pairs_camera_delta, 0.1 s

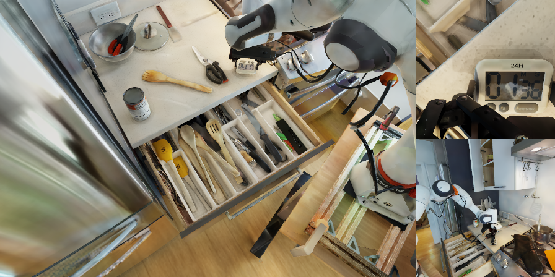R 158 -296 1103, 2 47 88, -99 -13 9, 85. Camera 880, 0 -44 -90

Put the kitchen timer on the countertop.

position x=-7 y=-8 z=+16 rotation rx=+1.8 ry=-0.8 rz=+0.3 grip=-40
